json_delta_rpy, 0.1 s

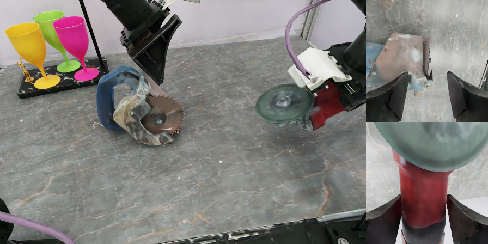R 223 -285 148, 26 17 -95, 91 28 29, 62. L 285 59 189, 0 -54 -84, -96 -23 15, 59. Camera -144 24 441, 73 -2 -68, -6 -100 -4

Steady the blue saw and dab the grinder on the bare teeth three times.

{"right": {"position": {"x": 3.4, "y": 6.5, "z": 0.3}, "rotation": {"roll": 0.3, "pitch": -0.2, "yaw": -1.1}, "grip": 0.24}, "left": {"position": {"x": 4.0, "y": 7.7, "z": 0.8}, "rotation": {"roll": -1.1, "pitch": -0.9, "yaw": -0.6}, "grip": 0.76}}
